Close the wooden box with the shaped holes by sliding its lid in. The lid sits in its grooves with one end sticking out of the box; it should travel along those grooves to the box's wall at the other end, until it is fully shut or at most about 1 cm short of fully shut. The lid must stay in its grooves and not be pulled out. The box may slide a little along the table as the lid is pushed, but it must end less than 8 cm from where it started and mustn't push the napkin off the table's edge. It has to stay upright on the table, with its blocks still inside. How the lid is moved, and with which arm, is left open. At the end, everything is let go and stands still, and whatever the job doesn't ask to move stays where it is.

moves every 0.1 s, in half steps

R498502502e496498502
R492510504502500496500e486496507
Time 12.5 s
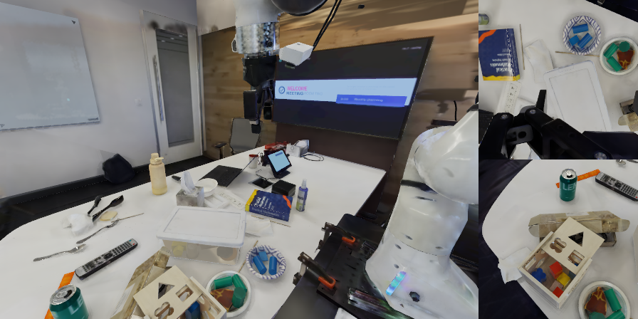C520 R516525375515597521459525412087e619450321

R484524509504502492500e467492516
R471540515507504488500e444486529
R455556520509504482500e420484544
R441570523511504481500e395484557
R427584524511504479500e374486572
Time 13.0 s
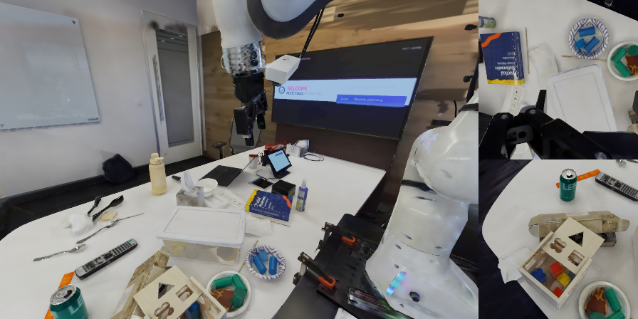C520 R513533377521595524460531414087e612449325

R417600522509504478500e359494587
R409616517507504478500e346504602
R402632507505502480500e340520614
R394644496501502484500e337536624
R391656480499500488500e337554632
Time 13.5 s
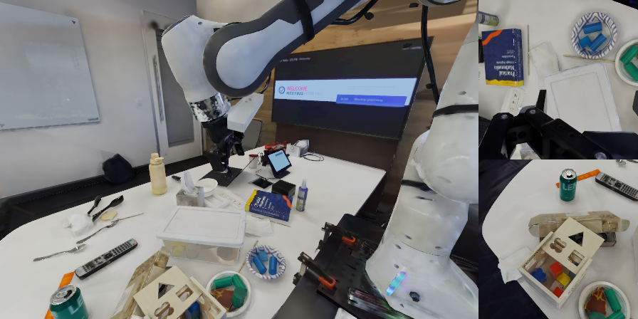C520 R499557378534589530465541416087e586450343

R390662466494502494500e345572638
R388664450488504499500e354590645
R391660438482508503500e366608645
R392656426478510507500e378624642
R394646418473514511500e393636637
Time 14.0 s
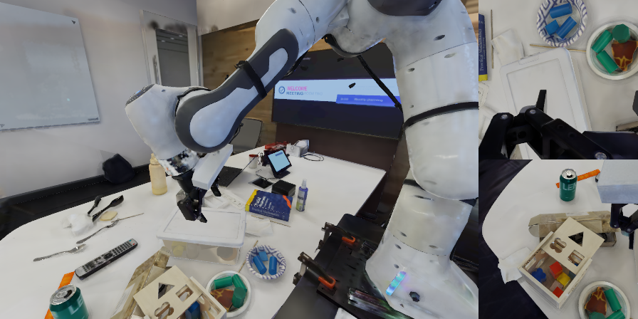C520 R484584369535590526466538414087e564462363

R396636413471520513500e409646629
R400620411469524514500e424652620
R404606413467528516500e440652607
R408590419467530516500e453650596
R416574428469532514500e466644582
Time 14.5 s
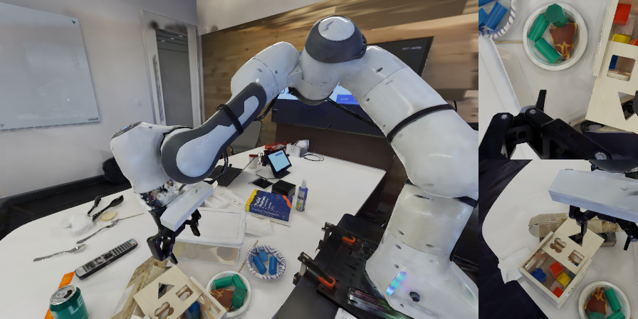C520 R468606352528596507454520414087e551486382

R423560438471532513500e475634567
R431548446473530511500e481620553
R440538457478528509500e488602541
R452528467482522507500e492582530
R465518478488516505500e495558518
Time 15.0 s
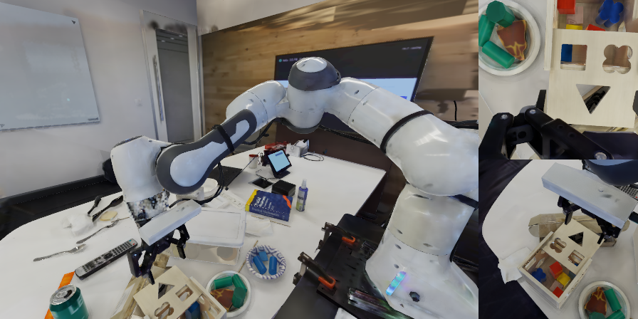C520 R457615342521597487439502421087e548506392

R477508489494512504500e495534510
R484502495498508502500
R488498499
R490498501
R492498504
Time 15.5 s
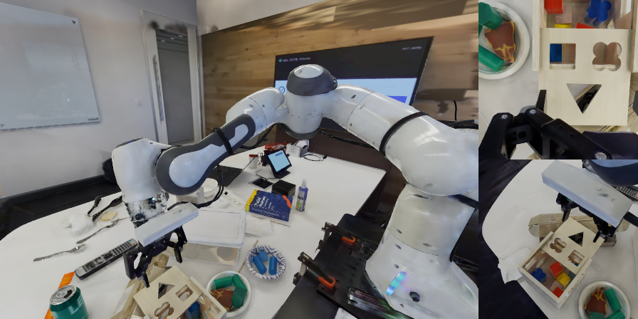C520 R456616341519597483436500423087e548510394

R494500504
R496502502
hold
hold
hold
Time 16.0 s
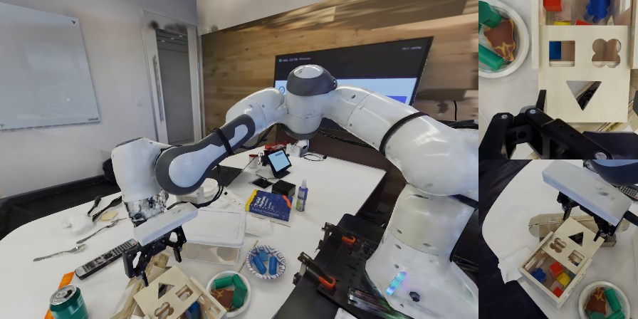C520 R455616341519597484436500424087e547510394

hold
hold
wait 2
R502500504
R502500504
R512514495500498498460
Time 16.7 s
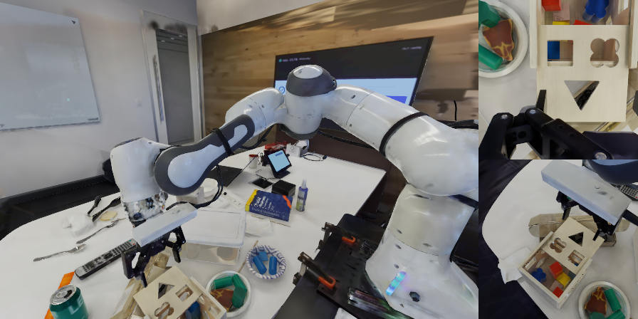C520 R455616341519597484436500424087e547510393

R521530485500498498460
R525542479500498500460
R527548477500500500460
R521546479500500502460
R517542481498500504460
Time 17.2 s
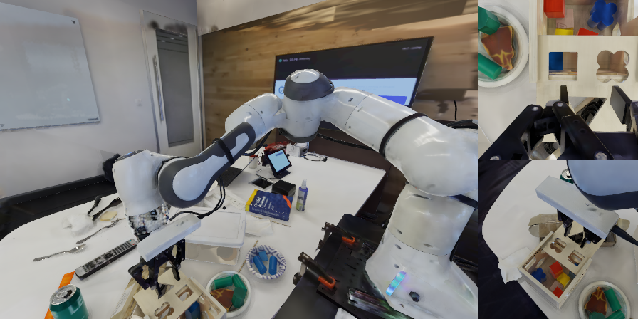C520 R458622339521597485436502423048e546513393

R511534485498500504460
R509528488498500504460
R505522490498500504470
R502518492500502504478
R502514492500502504487
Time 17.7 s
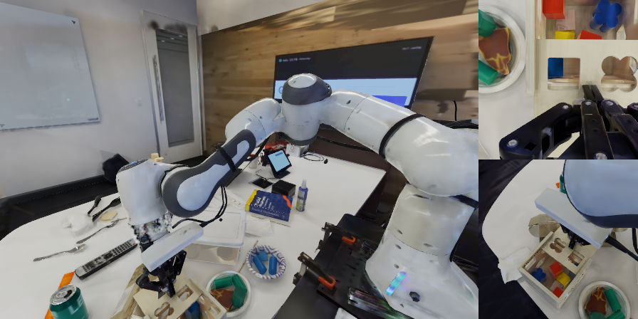C520 R460628338521597485436502423002e546515394

R502514492
R507512486
R513516483
R525516473
R538518464
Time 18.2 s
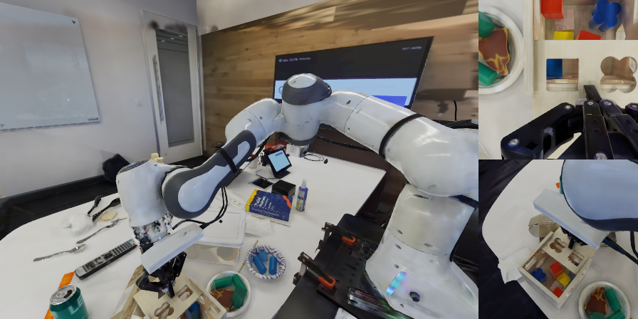C520 R460628337520597485436502423000e546515394

R548518454
R557518453
R560518455
R564518457
R566518457
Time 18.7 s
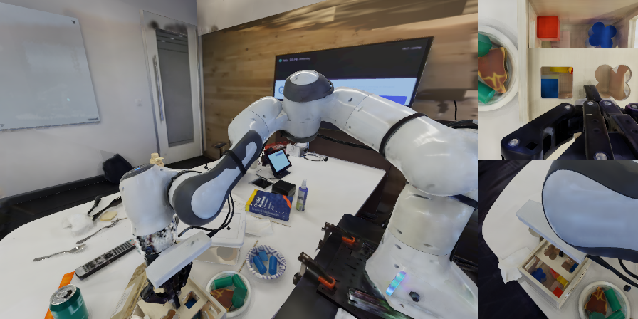C520 R465628331520597486436502423000e547513394

R566518455
R562516459
R558512463
R552510469
R547508472
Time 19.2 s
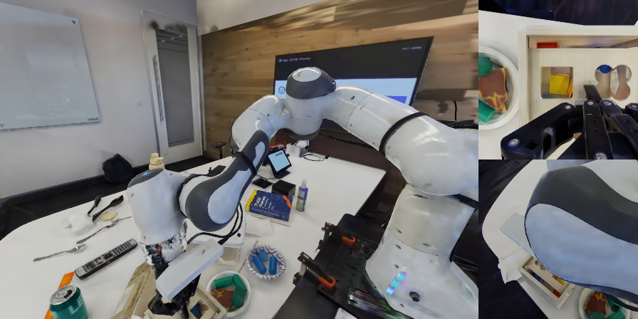C520 R472628325520597486436502423000e548511395

R541506476
R539504480
R533498484
R527492489
R518476497
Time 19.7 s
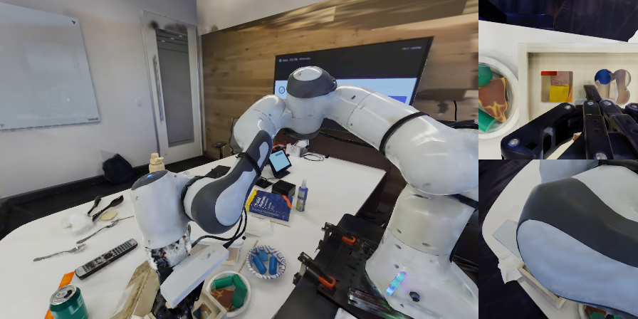C520 R475628322520597485436502423000e549510395

R510460505
R491438518498500502540
R476420531498498502540
R466412544498498500540
R457412550500496500540
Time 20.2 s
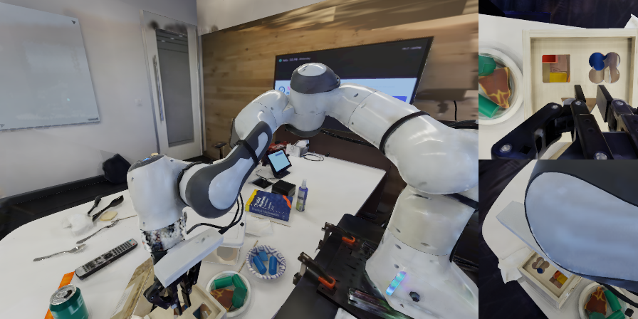C520 R470619326519597484435500424024e551508397

R464426544500496500540
R472442535500496498540
R487460519498496498540
R497474510498496498540
R506482502498494498534
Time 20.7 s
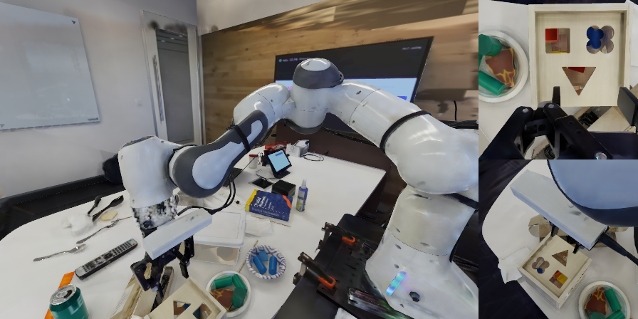C520 R465613332518597484434500425066e552506396

R508484500498494498525
R508484498498494498517
R508484498498496498509
R506486502
R504488504
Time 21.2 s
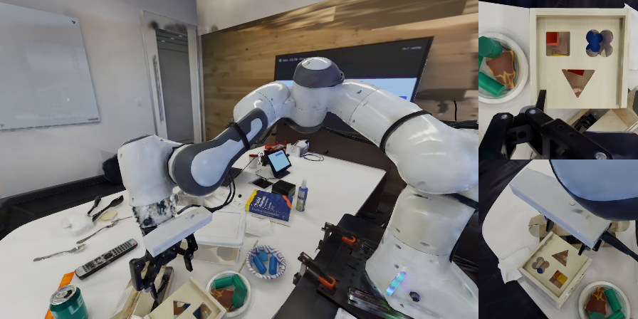C520 R465611331519597483435500424087e552505396

R504492504
R504496502
R504500500
R504504498
R504504498
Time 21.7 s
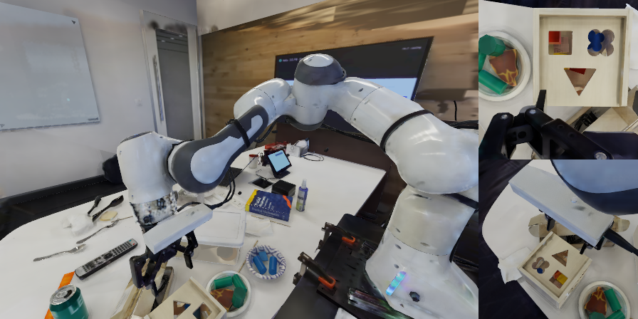C520 R465610332519597484436500423087e552503395

R502504498
hold
hold
hold
hold
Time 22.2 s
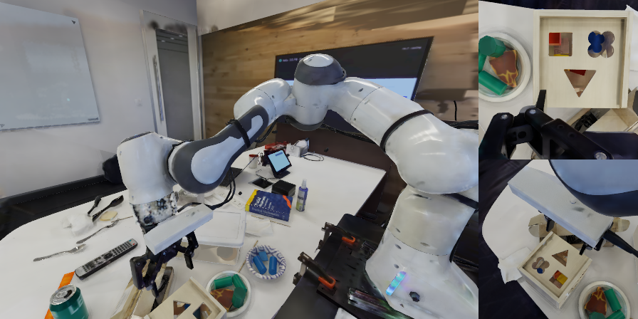C520 R466610331520597484436500423087e552503395

hold
hold
hold
hold
hold
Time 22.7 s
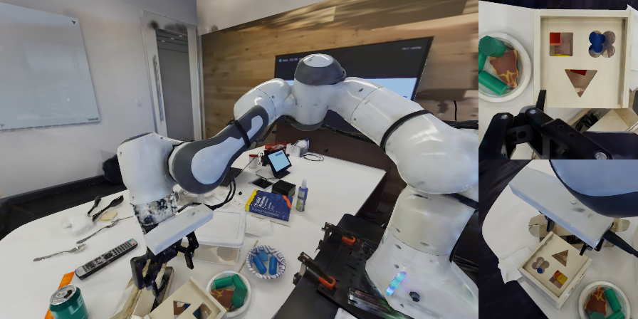C520 R466611332520597484436500423087e552503396

hold
hold
hold
hold
hold
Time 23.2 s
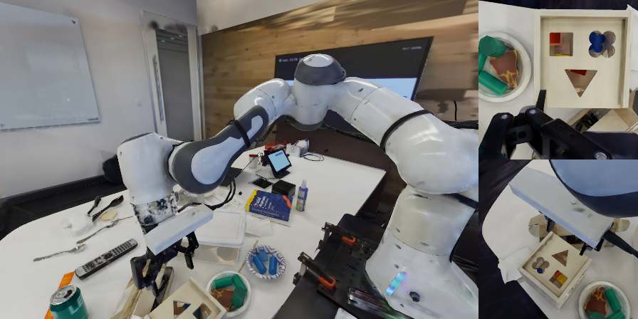C520 R466611332520597484436501423087e552503396

done
